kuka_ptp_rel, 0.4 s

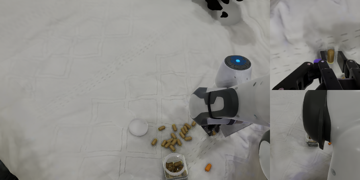R joints -23 51 -7 -97 10 147 -27, 569 -326 34, -1 0 -100, 17 99 0, 26. Camera 268 243 1011, 49 -37 -79, -61 -80 0

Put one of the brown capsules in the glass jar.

PTP_REL {A1 -0.06, A2 0.02, A3 0.05, A4 0.00, A5 -0.06, A6 -0.01, A7 -0.05}
GRIP(23.9)
